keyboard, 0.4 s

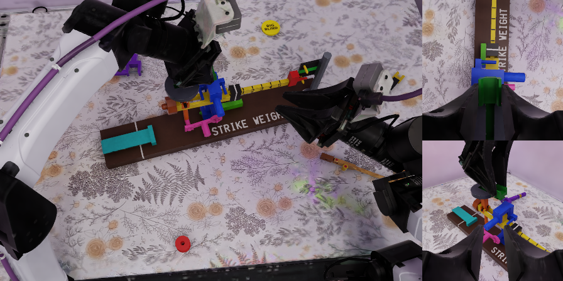R 119 548 322, -85 -17 49, 50 0 87, 26. L -12 584 411, 72 66 23, 30 1 -95, 24. Camera 813, -1 91 42, 100 1 0

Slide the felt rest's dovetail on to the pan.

L> a5 s1 x24
